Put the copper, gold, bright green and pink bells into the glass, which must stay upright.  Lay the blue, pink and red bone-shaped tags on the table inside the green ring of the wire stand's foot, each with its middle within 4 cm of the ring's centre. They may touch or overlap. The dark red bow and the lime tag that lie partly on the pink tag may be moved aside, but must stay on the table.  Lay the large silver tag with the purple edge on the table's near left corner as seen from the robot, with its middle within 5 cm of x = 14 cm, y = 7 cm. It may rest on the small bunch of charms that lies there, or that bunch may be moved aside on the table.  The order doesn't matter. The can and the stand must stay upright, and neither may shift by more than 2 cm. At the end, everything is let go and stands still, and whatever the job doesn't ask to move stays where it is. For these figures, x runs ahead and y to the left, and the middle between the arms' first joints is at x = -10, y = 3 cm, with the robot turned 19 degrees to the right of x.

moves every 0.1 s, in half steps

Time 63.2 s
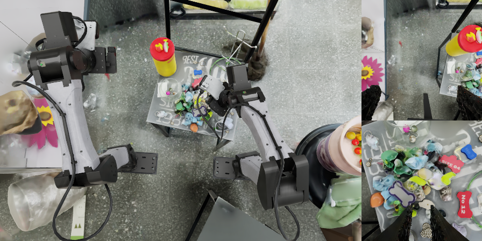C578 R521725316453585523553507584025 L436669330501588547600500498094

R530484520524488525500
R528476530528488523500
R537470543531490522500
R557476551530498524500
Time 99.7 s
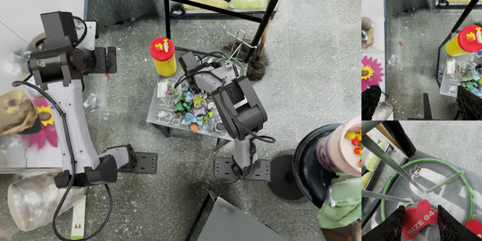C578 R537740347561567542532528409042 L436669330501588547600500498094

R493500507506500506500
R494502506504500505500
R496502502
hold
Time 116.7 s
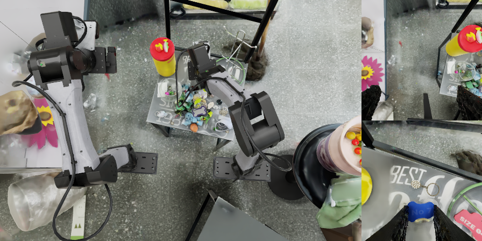C578 R512735353493582556599502510032 L436669330501588547600500498094

R544518462519542496500
R553520455521550497500
R557514456525554497500
R562508456528556497500
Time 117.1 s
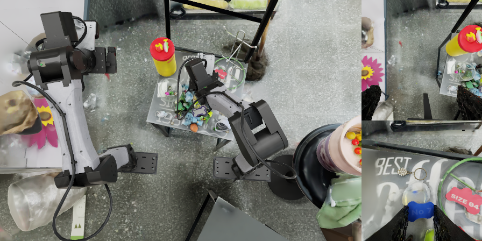C578 R516737346505577564600501491032 L436669330501588547600500498094

R569502456529556495500
R577502455530556493500
R590500456529556492500
R599500457528554490500
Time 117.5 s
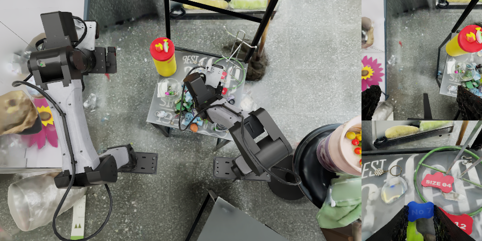C578 R524736339521567571595503468032 L436669330501588547600500498094

R604504467523554486500
R603510476518552483500
R582512484511538486500
R568514494507532485500
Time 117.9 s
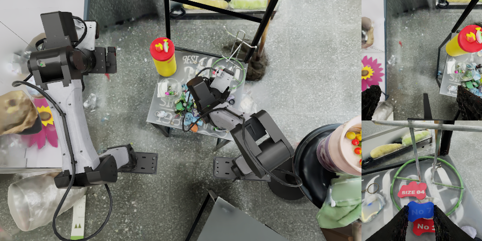C578 R533734339536558573587507451032 L436669330501588547600500498094

R563520502504530486500
R557530511499524483500
R550534515498518484500
R539528513497512486500
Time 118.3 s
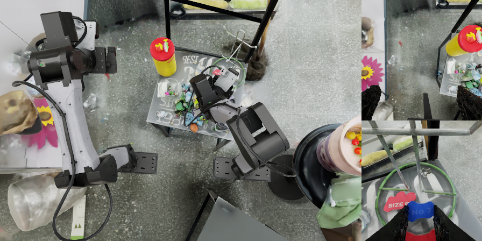C578 R538737341544556570582507443032 L436669330501588547600500498094

R531528508496508488500
R526530505493506488500
R526534500490504489500
R525534497489502488500
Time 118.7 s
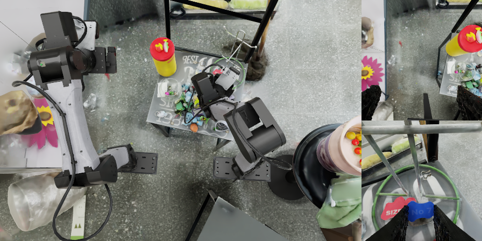C578 R540738343545555570581508442032 L436669330501588547600500498094

R524532496490502489500
R521530497491502492500
R517526496493502493500
R513520494494502494500
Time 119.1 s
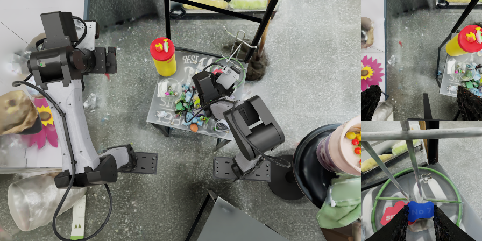C578 R540738344545554571581510442032 L436669330501588547600500498094

R513524491493502493500
R514526490491502492500
R515526488491502492500
R516528489489502491500
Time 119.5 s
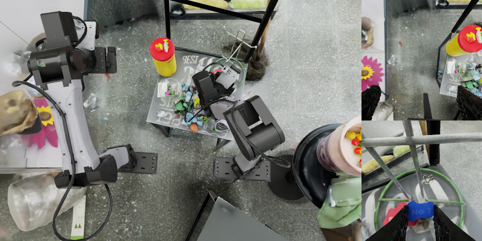C578 R540738345545553572580511442032 L436669330501588547600500498094

R518528488489502491500
R515524488489502491500
R514514490493502493500
R512508493494502494500
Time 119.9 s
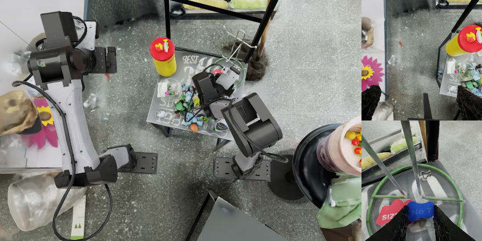C578 R540740344546555570581508441032 L436669330501588547600500498094

R510506492496502495500
R509504494496502495500
R506504494
R506504494
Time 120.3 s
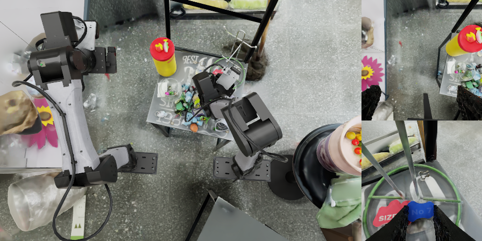C578 R541741344547554570580507441032 L436669330501588547600500498094

R503504495
R502502497
hold
hold
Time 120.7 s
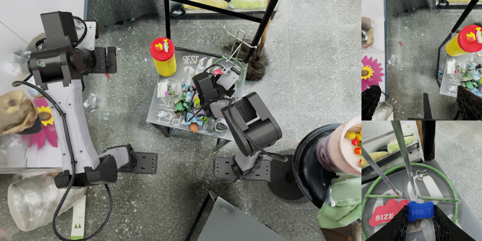C578 R542741343548555569580505440032 L436669330501588547600500498094

hold
hold
R500500500502500501514
R500500500502500501512
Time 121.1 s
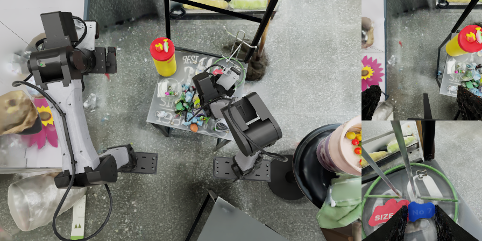C578 R542741343548555569580505440040 L436669330501588547600500498094

R500500500502500501508
hold
hold
hold
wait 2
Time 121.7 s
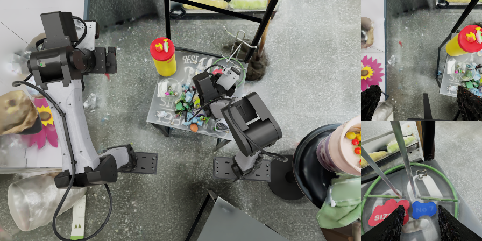C578 R542741343548555569580505440043 L436669330501588547600500498094

hold
hold
hold
hold
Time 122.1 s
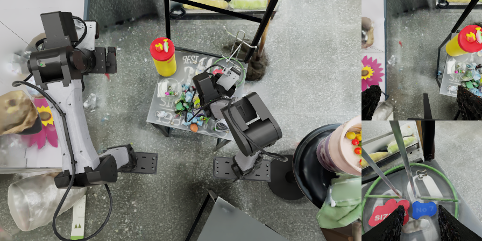C578 R542741343548554569580506440043 L436669330501588547600500498094

R491472480
R486448460498504499500
R481458438488498504500
R478478424479492510500
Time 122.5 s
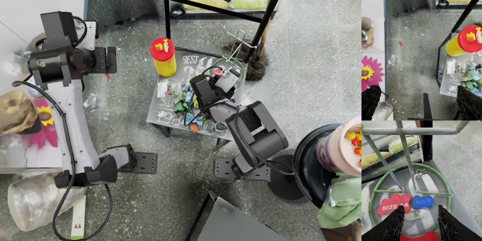C578 R539736339547555569581506441044 L436669330501588547600500498094

R476490427470490514500
R467494429460488517500
R454486432456484519500
R446476439457484522500
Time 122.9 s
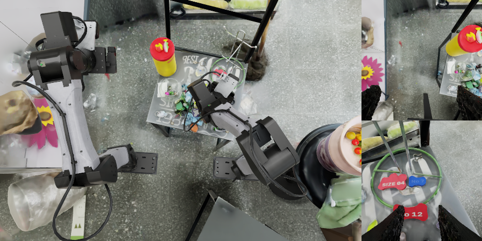C578 R536734331540567563583501445044 L436669330501588547600500498094

R456480450465486518500
R463492464469486515500
R465500480471486512500
R473506494479488510500
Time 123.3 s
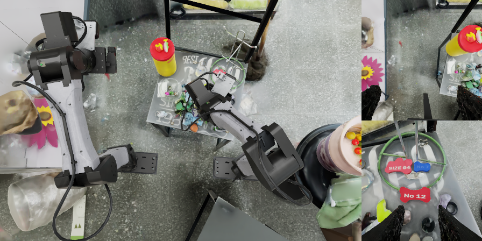C578 R532732327534575556586499449044 L436669330501588547600500498094

R481508504486490510500
R489518502487492506500
R492516505491494506500
R491516506494494506500
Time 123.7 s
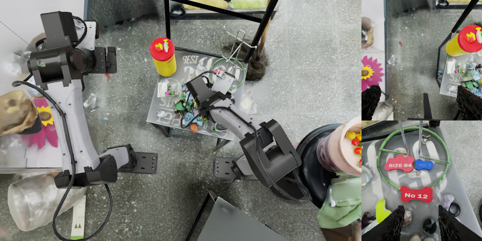C578 R532735328533577554587497450044 L436669330501588547600500498094

R490514508496494507500
R492518505496494507500
R492516502494496506500
R491514499494496506500
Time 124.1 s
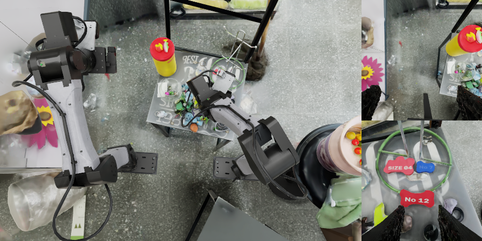C578 R533736329533577554587497450044 L436669330501588547600500498094

R488510500493496507500
R488506500495496508500
R488504497496496507500
R486504496496496507500
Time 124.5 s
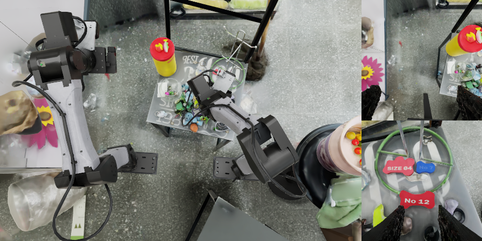C578 R533737330533577554587498450044 L436669330501588547600500498094

R486504496494496506500
R486504496494496506500
R489504495494496506500
R491502496495496504500
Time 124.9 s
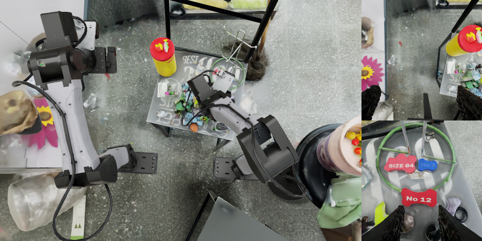C578 R532737330531579553587499451044 L436669330501588547600500498094

R494500498
hold
hold
R500496500
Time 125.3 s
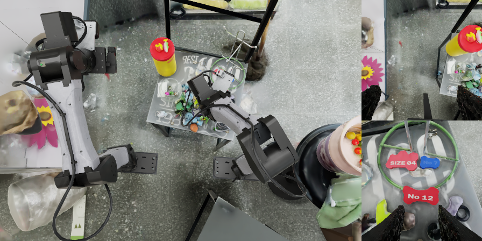C578 R531738329529580553588499452044 L436669330501588547600500498094

R499494502
R501496503
R501496503
hold
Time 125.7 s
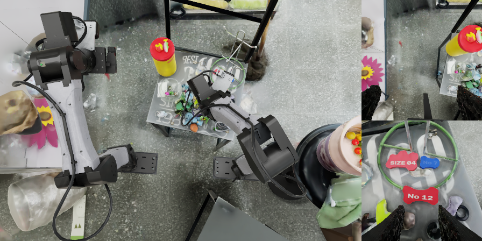C578 R531738329530580552588498452044 L436669330501588547600500498094

hold
R505506510502500501522
R510512518501498503522
R510516518499498502512
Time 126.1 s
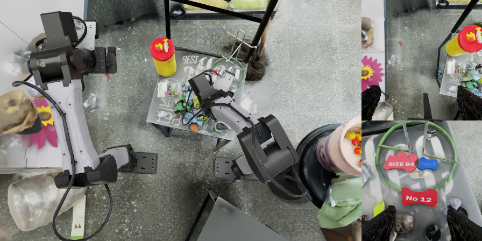C578 R532738330530580551588498452065 L436669330501588547600500498094

R507520519
R501520517
R501520517
R501518517
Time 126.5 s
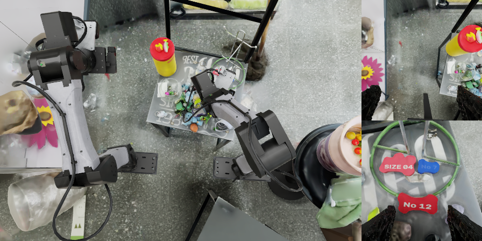C578 R533740332530581551588497453065 L436669330501588547600500498094

R501520513
R501522510
R501524506
R502520501
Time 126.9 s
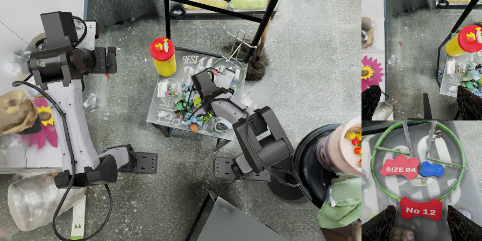C578 R533742334529581552588498453065 L436669330501588547600500498094

R504518498
R505516496
R506516494
R507518493
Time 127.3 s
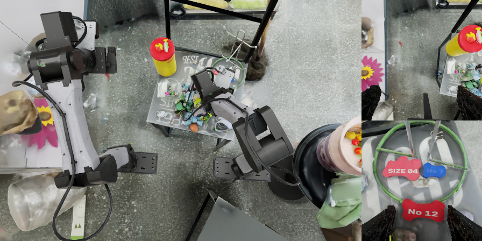C578 R533742334529580552589499454065 L436669330501588547600500498094

R507518493
R504514493
R501506498
hold
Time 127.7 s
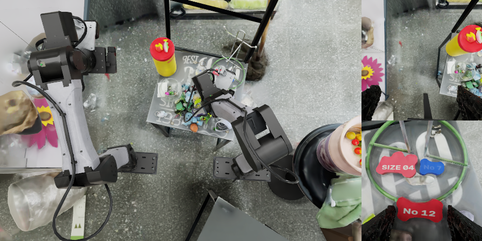C578 R533744333529581552588499453065 L436669330501588547600500498094

hold
hold
hold
hold
R501502498500502500495
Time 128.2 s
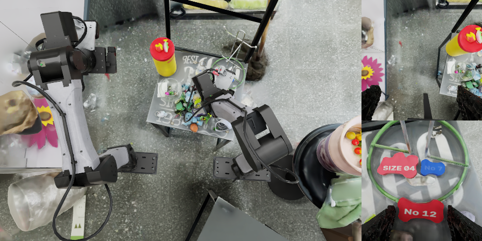C578 R533744333528580552588499453065 L436669330501588547600500498094

R501502498500502500495
R501502498500502500494
R501500498500500500494
R500498500500500500494
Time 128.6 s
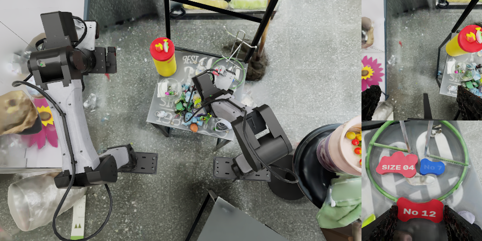C578 R533744333529581552588499453057 L436669330501588547600500498094

R500498500500500500494
R500498500502500501494
R500498500502500501494
R500498500500500500495
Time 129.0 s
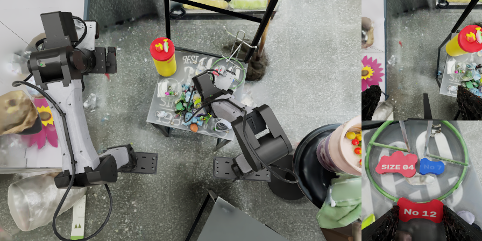C578 R533744333529581552588499453054 L436669330501588547600500498094

R500498500500500500507
hold
hold
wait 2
R498464503509498497504
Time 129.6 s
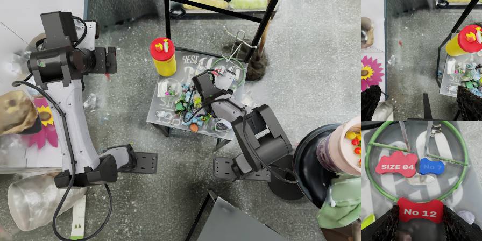C578 R533744333529581552588499453054 L436669330501588547600500498094

R497430505517494492500
R495418518533486490500
R498420529543482485500
R508442532545478482500
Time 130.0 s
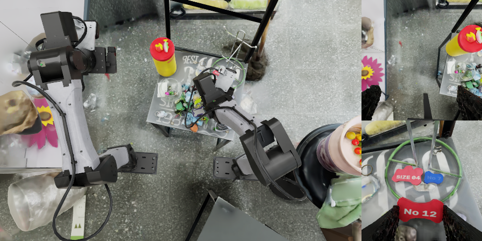C578 R533736334526573563591503459054 L436669330501588547600500498094

R514446538546478480500
R507458545540476486500
R495470552534472491500
R499480561528478497500
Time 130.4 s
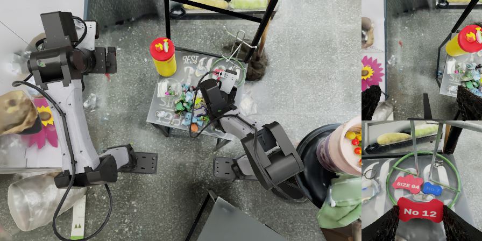C578 R535735337523563575595501470054 L436669330501588547600500498094

R499492561522482500500
R492492549516486501500
R487490542513488501500
R487492539512492503500
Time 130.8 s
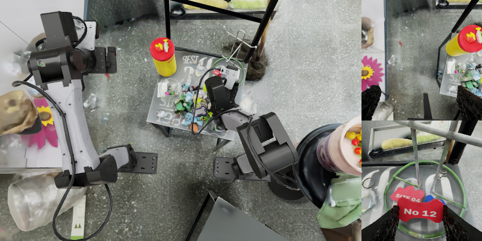C578 R537737342520559578597501474054 L436669330501588547600500498094

R491496532511494502500
R493498529508496503500
R493494526508496503500
R495498523506498502500
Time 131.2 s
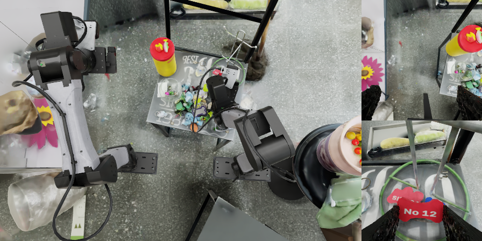C578 R538739343520560578597501474054 L436669330501588547600500498094

R494500517506498502500
R493500515504496500500
R494498513506496502500
R493498510
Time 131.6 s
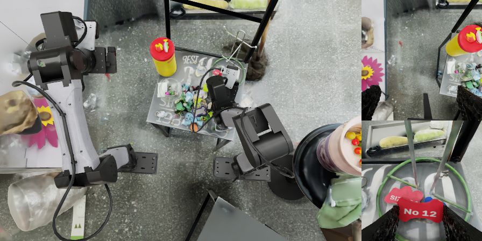C578 R538740343520560577597501474054 L436669330501588547600500498094

R495498508
R495498508
R493496510
R493496510
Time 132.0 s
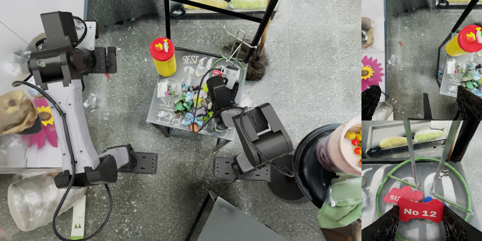C578 R538741343520559578597501474054 L436669330501588547600500498094

R493496510
R495496508
R496496507
R497496505
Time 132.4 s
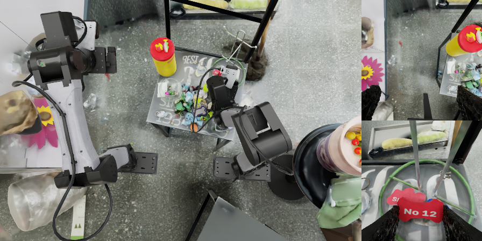C578 R537740344519558579597502475054 L436669330501588547600500498094

hold
hold
hold
hold
R500500500500502500514
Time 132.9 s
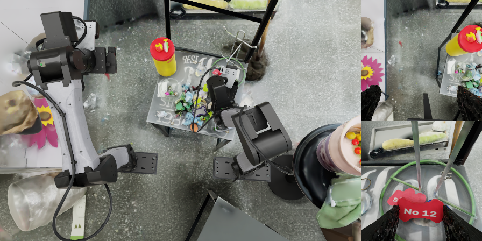C578 R537740344519558579597502476056 L436669330501588547600500498094

R502500501500502500512
R502500501500502500507
hold
hold
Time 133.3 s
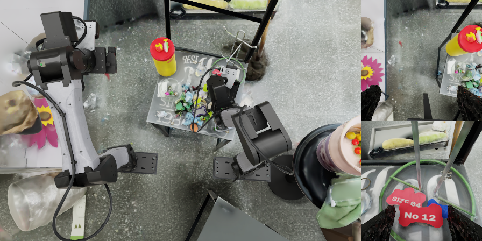C578 R537740344519558579597502476066 L436669330501588547600500498094

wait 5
R502492471494502498500
R504486443488502497500
R506482435488504497500
R493490422484494499500
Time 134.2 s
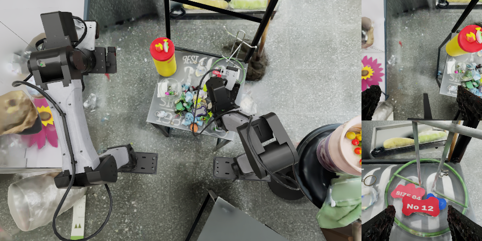C578 R536736340518560578597502476066 L436669330501588547600500498094

R485510409476484501500
R474514397468476501500
R463510395463468505500
R460502393457464503500
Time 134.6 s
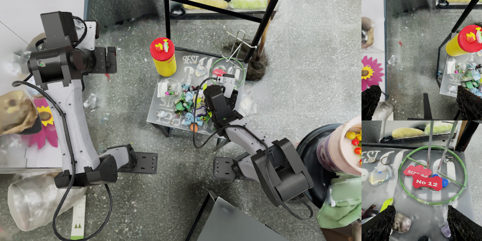C578 R531733330508566574599502487066 L436669330501588547600500498094

R466502387451462499500
R478506412457470496500
R474494419462470497500
R469486416461466494500
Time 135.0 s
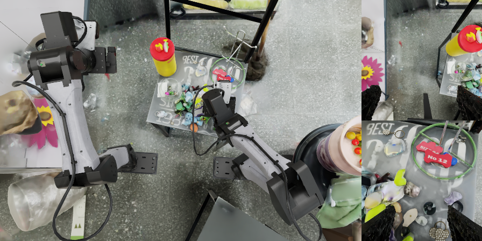C578 R527732319499578563600501499066 L436669330501588547600500498094

R460474407461460494500
R460466407460458496500
R465478406458460492500
R471490408455464488500
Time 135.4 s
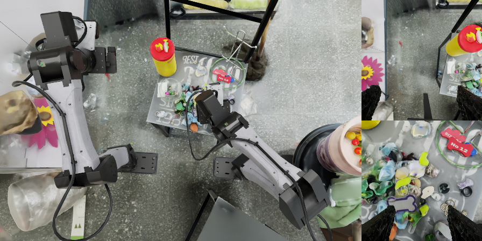C578 R519725310490586550599501517066 L436669330501588547600500498094

R483500427464472489500
R481510448474476493500
R479514463483478496500
R475508472488480500500
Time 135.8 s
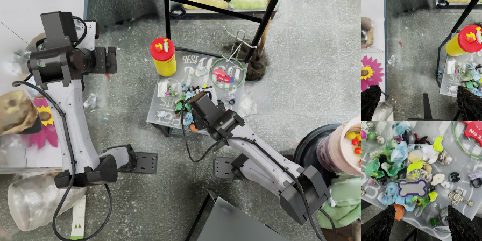C578 R516726304489591540597500525066 L436669330501588547600500498094

R482510484492486502500
R488512492494490501500
R489514498494492501500
R490516501496494502500
